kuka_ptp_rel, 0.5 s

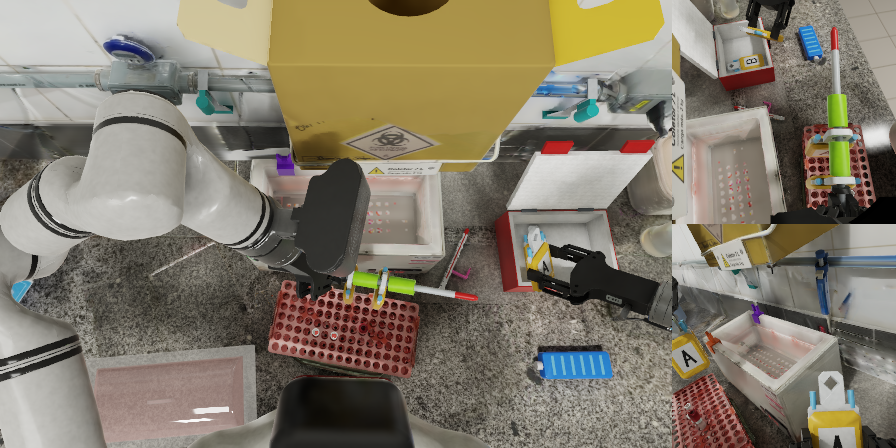R joints -124 -16 -34 -88 37 -76 52, 278 -313 218, 45 69 -57, 72 -65 -22, 50. L joints -87 -68 102 88 66 102 -160, 246 9 295, -8 -39 -92, -98 20 0, 8. Camera 149 5 845, 29 0 -96, 1 -100 0

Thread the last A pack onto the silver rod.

R: PTP_REL {A1 -9.13, A2 -6.73, A3 3.04, A4 3.35, A5 1.20, A6 -16.78, A7 -18.24}
R: GRIP(7.5)
L: GRIP(0.0)
